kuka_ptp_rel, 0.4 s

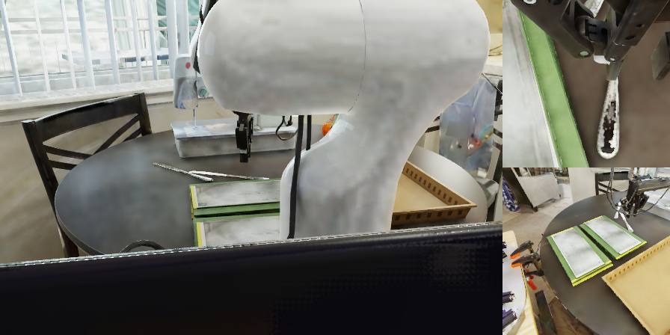R joints -1 46 0 -91 1 138 -74, 701 -6 60, 2 0 -100, 96 -28 1, 31. Camera -407 143 433, 93 -14 -34, -15 -99 0

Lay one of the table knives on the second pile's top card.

PTP_REL {A1 1.81, A2 0.58, A3 -0.46, A4 1.18, A5 0.44, A6 -0.82, A7 4.20}
GRIP(31.6)
